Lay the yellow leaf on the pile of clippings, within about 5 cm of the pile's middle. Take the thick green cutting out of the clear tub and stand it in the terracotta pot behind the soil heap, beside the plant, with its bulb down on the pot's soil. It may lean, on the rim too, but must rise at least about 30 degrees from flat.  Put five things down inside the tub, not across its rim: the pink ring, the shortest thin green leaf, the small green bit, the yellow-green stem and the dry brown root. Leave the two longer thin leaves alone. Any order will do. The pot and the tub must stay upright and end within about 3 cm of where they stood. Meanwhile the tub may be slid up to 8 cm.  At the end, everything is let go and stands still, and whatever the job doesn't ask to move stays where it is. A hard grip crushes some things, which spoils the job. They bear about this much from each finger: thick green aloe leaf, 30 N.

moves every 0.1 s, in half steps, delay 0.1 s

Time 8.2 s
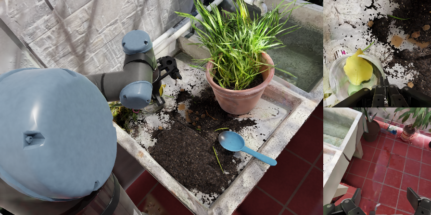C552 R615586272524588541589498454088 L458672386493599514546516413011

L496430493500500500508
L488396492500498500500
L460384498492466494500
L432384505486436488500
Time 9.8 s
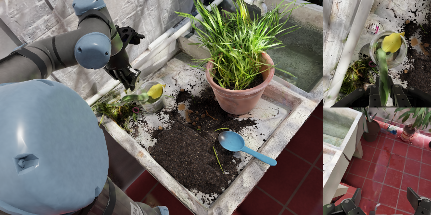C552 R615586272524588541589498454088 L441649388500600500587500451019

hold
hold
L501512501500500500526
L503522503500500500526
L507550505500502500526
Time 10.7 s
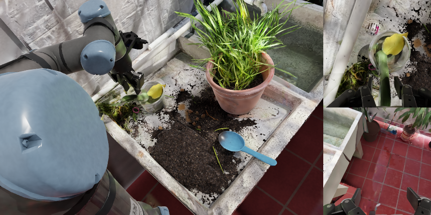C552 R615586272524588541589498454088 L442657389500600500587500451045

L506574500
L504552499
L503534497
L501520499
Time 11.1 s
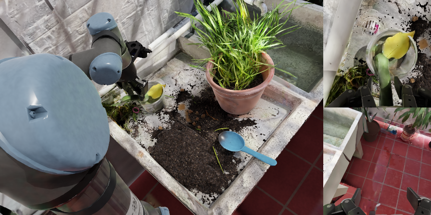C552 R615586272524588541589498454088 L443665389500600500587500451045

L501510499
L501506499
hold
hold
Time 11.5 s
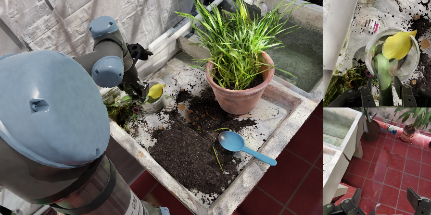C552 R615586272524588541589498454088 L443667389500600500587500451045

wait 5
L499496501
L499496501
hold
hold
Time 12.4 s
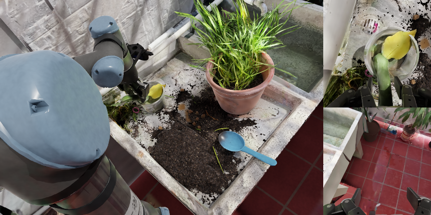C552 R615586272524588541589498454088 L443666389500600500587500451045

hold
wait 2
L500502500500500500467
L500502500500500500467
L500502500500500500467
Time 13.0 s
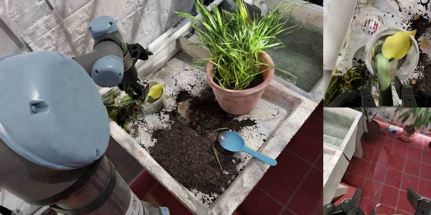C552 R615586272524588541589498454088 L443666389500600500587500451045

hold
L500502500499500499478
L501502499499500499493
hold
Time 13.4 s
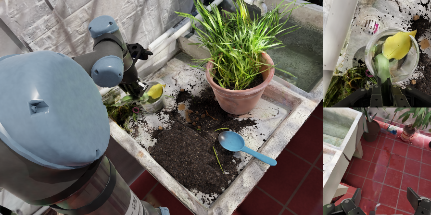C552 R615586272524588541589498454088 L443666389500600501587500451013

hold
hold
hold
hold
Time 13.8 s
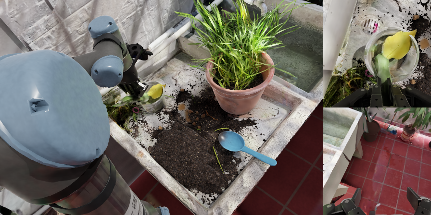C552 R615586272524588541589498454088 L443667389501600500587499451013

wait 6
L500486500
L499472499
L499440496
L499410496
L516378485499500501500
L534354478497498503500
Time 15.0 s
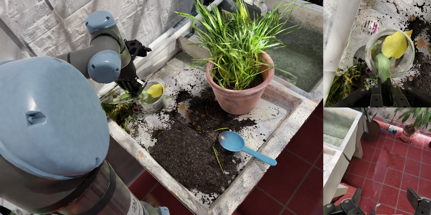C552 R615586272524588541589498454088 L443659388501600500587499451013

L573360461494490503500
L606374448491484505500
L635392435488480505500
L653408427484478506500
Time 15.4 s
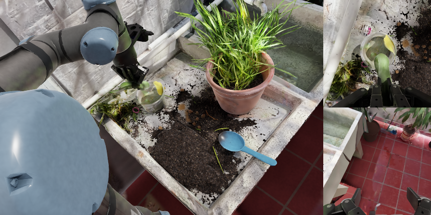C552 R615586272524588541589498454088 L452643384500600497589499454013

L663416424484476506500
L667422422484476506500
L670426425484474506500
L674432427483474508500
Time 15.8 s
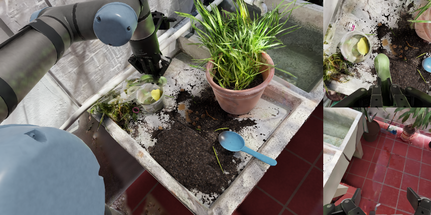C552 R615586272524588541589498454088 L472633375498599490593498463013

L679438433483474508500
L683446437481474506500
L688458449481474506500
L693466458483474505500
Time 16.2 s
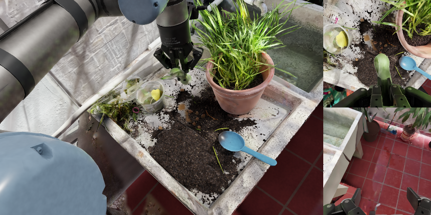C552 R615586272524588541589498454088 L494626367497598482597498474013

L694478479484474506500
L695486499484474506500
L674522523484476506500
L653554545486480505500
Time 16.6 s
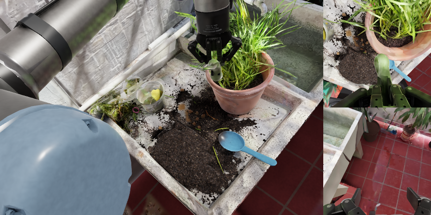C552 R615586272524588541589498454088 L517624366497597475599499485013

L608592540490486504500
L571620531494490503500
L539618519496494501500
L519604510
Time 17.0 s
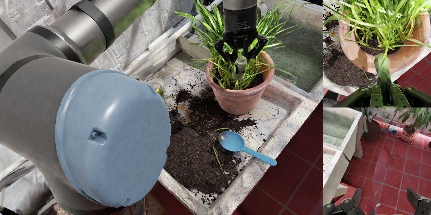C552 R615586272524588541589498454088 L529634370497596471600500490013

L508584503
L503564500
L500544500
L499528499
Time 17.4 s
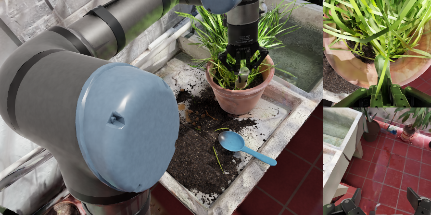C552 R615586272524588541589498454088 L530644371497596471600500491013

L499516499
L499508499
L500504500
hold
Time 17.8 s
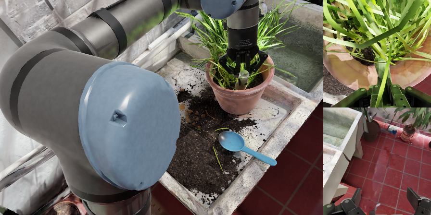C552 R615586272524588541589498454088 L530646371497596470600500491013

hold
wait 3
L500500500500500500516
L500500500500500500516
L500500500500500500516
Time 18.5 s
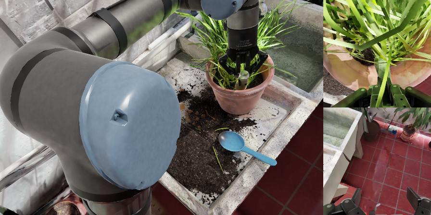C552 R615586272524588541589498454088 L530646371497595470600500491013

L500500500500500500516
L500486503500500500506
L500472508
L499444517
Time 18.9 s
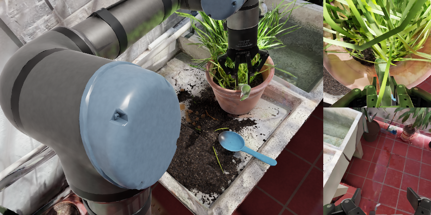C552 R615586272524588541589498454088 L530645371497595470600500491029

L499420525
L464406541504510499500
L428400551507520499500
L379422557513536496500
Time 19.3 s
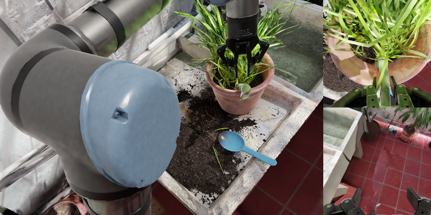C552 R615586272524588541589498454088 L529637374497596471599500489029

L343444558517548495500
L316468558520558495500
L302490558522562494500
L296510554522566494500
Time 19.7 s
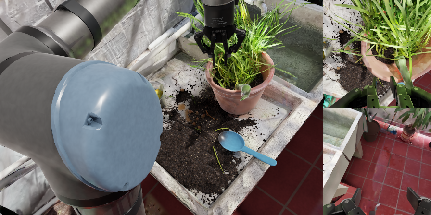C552 R615586272524588541589498454088 L510630381494597478595499469029

L295526553522566494500
L298550550522568494500
L302570546523568496500
L309590542524568494500
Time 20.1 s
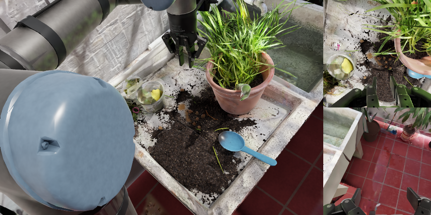C552 R615586272524588541589498454088 L486634388492599489583500444029

L318606540524568494500
L332608535522564494500
L347608530520560495500
L377588525516548497500
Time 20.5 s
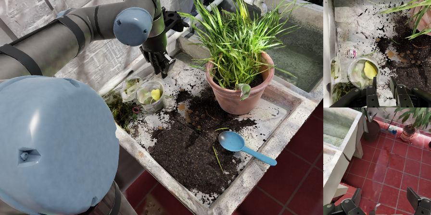C552 R615586272524588541589498454088 L465647393494600501565505424029

L404570519513538496500
L437544511509524498500
L463526507507514499500
L479512503503508500500
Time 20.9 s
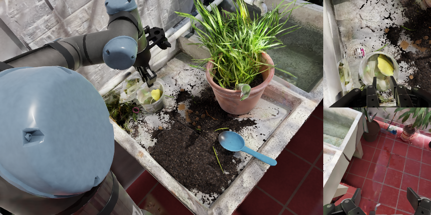C552 R615586272524588541589498454088 L454655395496600506553508415029

L490506501
L494502500
hold
hold
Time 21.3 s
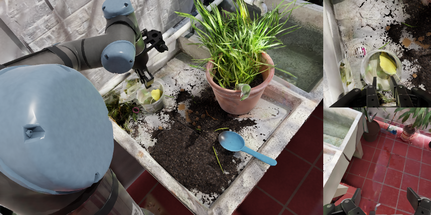C552 R615586272524588541589498454088 L453656395496600507551508415029

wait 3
L500500500499492496500
L500500500498484491500
L500504497494466481500
L500504497492450473500
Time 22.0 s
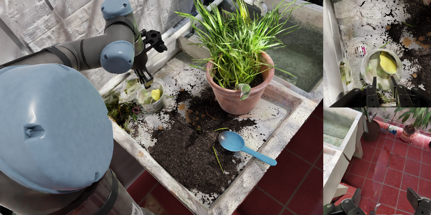C552 R615586272524588541589498454088 L453656395497600506555507417029

L499506496486430461500
L497508497484414452500
L496508496482404447500
L496510496479398444500
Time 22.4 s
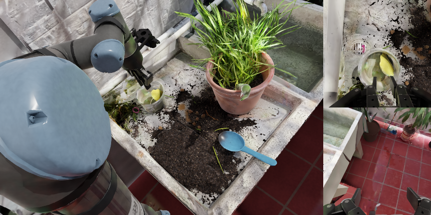C552 R615586272524588541589498454088 L452657395512599502577492436029

L496510493478394442500
L497510494478392439500
L497510494479398444500
L497508497480406448500
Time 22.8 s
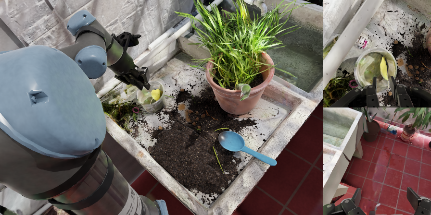C552 R615586272524588541589498454088 L452658394535594504592467476029

L497506497484424458500
L497504500488440465500
L499502499493462477500
L500502500495476486500
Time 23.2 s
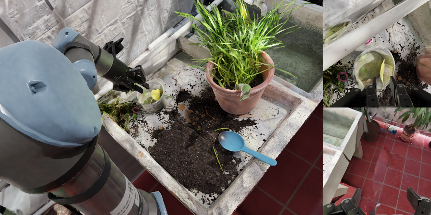C552 R615586272524588541589498454088 L451659394548587511587451507029

L500500500498488491500
L501500501499494496500
hold
hold
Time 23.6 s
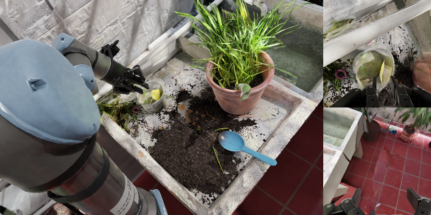C552 R615586272524588541589498454088 L451659394550586513585449512029

hold
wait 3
L503508500
L508516500
L517532504
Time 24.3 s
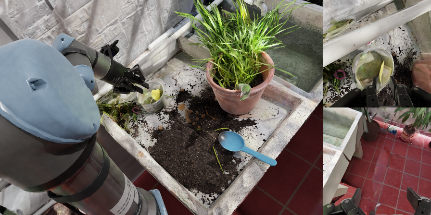C552 R615586272524588541589498454088 L451660394550585513585448512029

L527546506
L531552507
L534554507
L529548506
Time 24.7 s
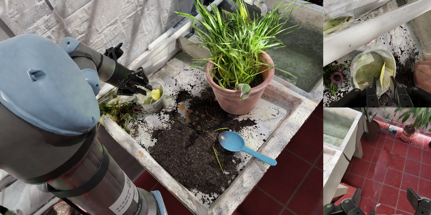C552 R615586272524588541589498454088 L454665395550586513585448512029

L527542506
L518530502
L513518502
L506510500
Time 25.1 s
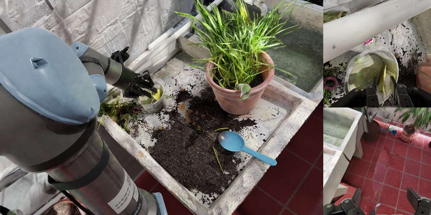C552 R615586272524588541589498454088 L457669396550586514585448512029

L506508497
L504506496
L504506496
L506506495
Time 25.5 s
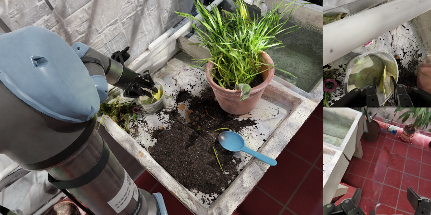C552 R615586272524588541589498454088 L457669396550586514585449512029

L505506493
L505506493
L505506493
L505506493
L505506493
L505506493
L505506493497500500471
L503504494497500500471
L503504494497500500471
L505504493
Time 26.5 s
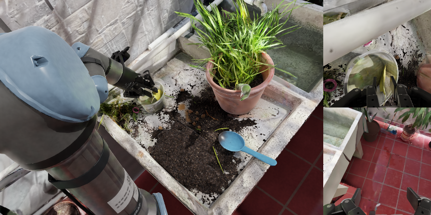C552 R615586272524588541589498454088 L457669396550586514585448512018

L499498496497502500481
L499498496500502500487
L497498497500502500487
L499498499500500500487
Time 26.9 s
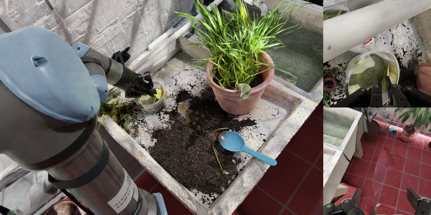C552 R615586272524588541589498454088 L457669395550586513585448512012

hold
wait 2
L492486497
L485474495
L467442490
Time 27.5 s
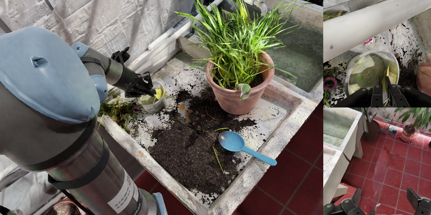C552 R615586272524588541589498454088 L456669395550586513585448512007

L450414486500500500493
L435402475506510522500
L424400466511520542500
L424420455516532572500
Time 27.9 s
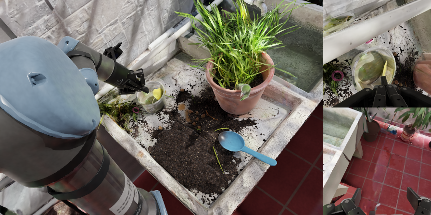C552 R615586272524588541589498454088 L451659393547587513587452510000

L426438451521542595500
L427462452524550610500
L426480456528554620500
L426502472529556625500
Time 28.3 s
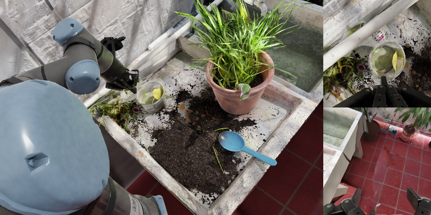C552 R615586272524588541589498454088 L442653387513598515599489491000

L426516486530556626500
L429528502530556626500
L436538512530556626500
L439544519529552619500
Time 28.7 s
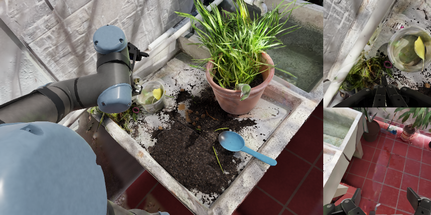C552 R615586272524588541589498454088 L433657386467590530586542470000

L442548522527548610500
L446552524518534580500
L448556523511522554500
L456552520505512530500
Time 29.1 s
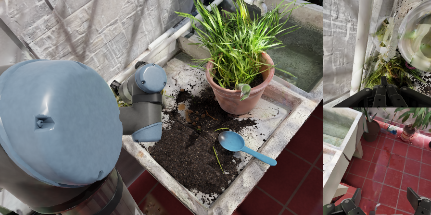C552 R615586272524588541589498454088 L426663389442566547555575462000

L462546521503506516500
L472534514501502507500
L482522510
L488512505
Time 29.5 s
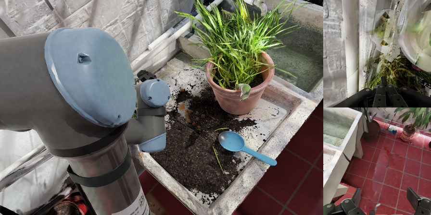C552 R615586272524588541589498454088 L422668391439562549549579462000

L494506503
L497502503
hold
hold
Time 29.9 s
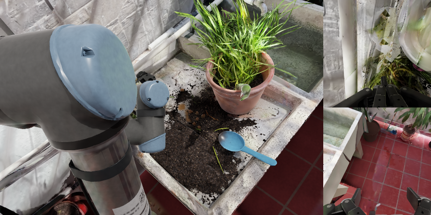C552 R615586272524588541589498454088 L421669392438562549549579462000

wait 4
L507486493500500500526
L513472488500500500526
L538438477500500500526
L558408466500500500526
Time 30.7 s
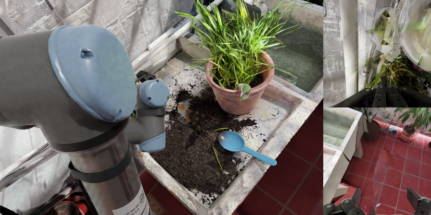C552 R615586272524588541589498454088 L422667391438562549549579462010

L577414471489488475515
L587424481480474451500
L591450493469462423500
L593472502460452404500
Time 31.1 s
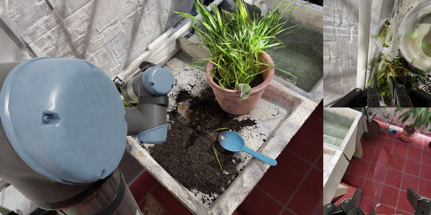C552 R615586272524588541589498454088 L431658389444571543559570461026

L592486506455444393500
L592494509451440388500
L587496513452442390500
L583496514455444396500
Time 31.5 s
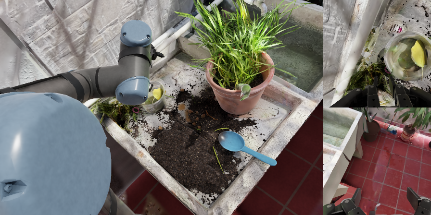C552 R615586272524588541589498454088 L442657391475595517590529468026

L567496515463456415500
L555496513471464432500
L536496510481476455500
L522496507489486472500
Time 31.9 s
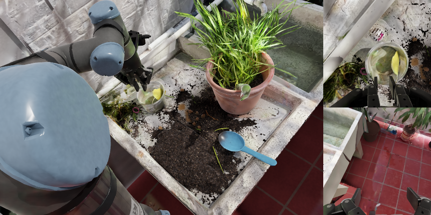C552 R615586272524588541589498454088 L450657392508600501598493484026

L511498503492492485500
L506500500496496493500
hold
hold
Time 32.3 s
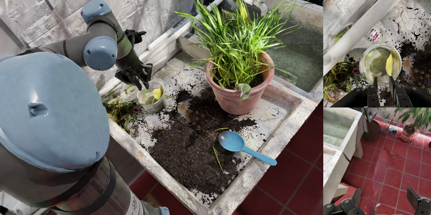C552 R615586272524588541589498454088 L451657393514599498598486487026

hold
hold
hold
L501504501501500504524
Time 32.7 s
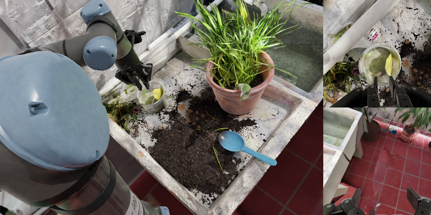C552 R615586272524588541589498454088 L451657393514599498598486488026

L504508504501500507524
L509518510502498514524
L513528515503496521524
L517540519504496529514
